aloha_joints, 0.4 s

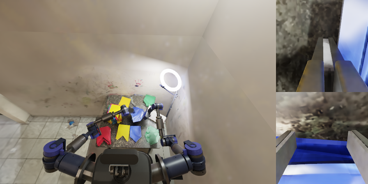R joints 130 -92 -80 -71 8 101 123, 553 -162 73, 12 27 -96, -93 37 -1, 50. L joints 35 93 -32 -59 -33 76 -57, 598 9 80, 29 -20 -93, -18 -97 16, 0. Camera -96 -66 1356, 63 -1 -78, 1 -100 2
[0.603, 1.623, -0.566, -1.025, -0.582, 1.328, -0.990, 0.00, 2.272, -1.613, -1.400, -1.246, 0.146, 1.766, 2.147, 0.56]

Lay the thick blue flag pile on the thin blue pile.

[0.636, 1.616, -0.567, -1.102, -0.550, 1.364, -1.062, 0.00, 2.250, -1.617, -1.405, -1.287, 0.162, 1.787, 2.132, 0.56]
